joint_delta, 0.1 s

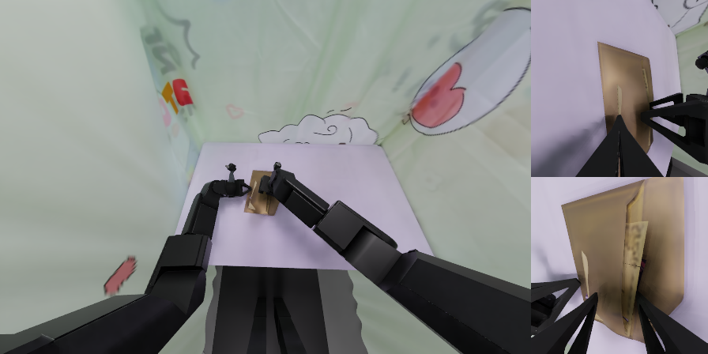R joints -20 3 49 -77 -51 -49 59, 490 23 23, 12 33 -94, -14 -93 -35, 55. L joints 6 -4 1 69 45 -24 -63, 508 100 20, 30 -71 -63, -20 -70 69, 0. Torso joints 27. Base. Camera 218 27 629, 50 0 -87, 0 -100 0

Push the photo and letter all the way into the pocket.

R489502500513494510500499 L496496509508510496501500 B500500500
